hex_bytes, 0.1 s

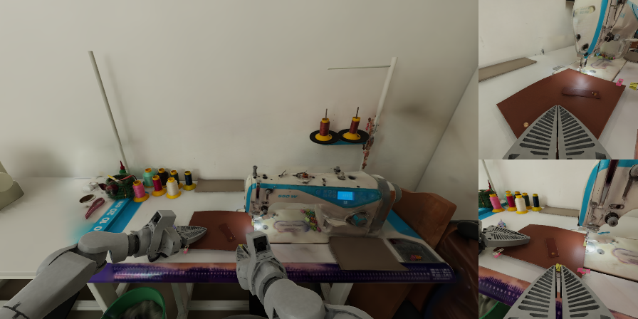R 10 525 416, -25 53 81, 95 0 30, 7. L -136 563 524, 67 44 60, 67 1 -75, 0. Base. Camera 583, 0 45 89, 100 0 0

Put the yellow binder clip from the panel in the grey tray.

7E48437EC7EE7F080BFFF800800800800800800FFF800800800
